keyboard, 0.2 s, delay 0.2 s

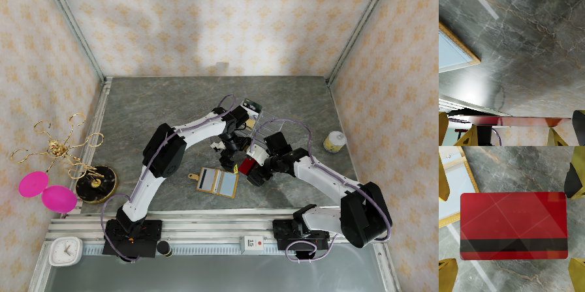R 163 898 408, -38 89 25, 57 1 82, 84. L 111 902 440, 44 84 -33, 56 3 83, 92. Camera 960, 2 87 49, 100 -2 0

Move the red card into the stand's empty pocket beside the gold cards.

R> x11
